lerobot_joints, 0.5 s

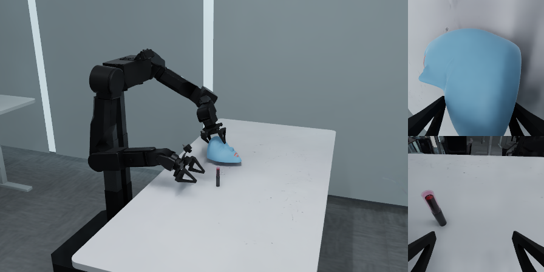R joints 5 6 -1 -105 -4 1 32, 439 -236 74, 92 -1 -38, 0 -100 2, 99. L joints 49 -31 -69 102 33 -33 -89, 414 114 92, 37 9 -93, -93 10 -36, 73. Camera 977 -1675 814, -31 88 -34, 94 34 0
{"right_j1.pos": 4.6, "right_j2.pos": 5.6, "right_j3.pos": -1.2, "right_j4.pos": -104.6, "right_j5.pos": -4.5, "right_j6.pos": 0.5, "right_j7.pos": 32.4, "right_grip.pos": 99, "left_j1.pos": 48.7, "left_j2.pos": -31.1, "left_j3.pos": -68.6, "left_j4.pos": 101.6, "left_j5.pos": 33.4, "left_j6.pos": -32.6, "left_j7.pos": -88.6, "left_grip.pos": 73}

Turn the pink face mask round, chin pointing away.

{"right_j1.pos": 4.6, "right_j2.pos": 5.6, "right_j3.pos": -1.2, "right_j4.pos": -104.6, "right_j5.pos": -4.5, "right_j6.pos": 0.5, "right_j7.pos": 32.4, "right_grip.pos": 99, "left_j1.pos": 60.5, "left_j2.pos": -25.8, "left_j3.pos": -92.0, "left_j4.pos": 99.6, "left_j5.pos": 39.3, "left_j6.pos": -2.5, "left_j7.pos": -87.7, "left_grip.pos": 62}
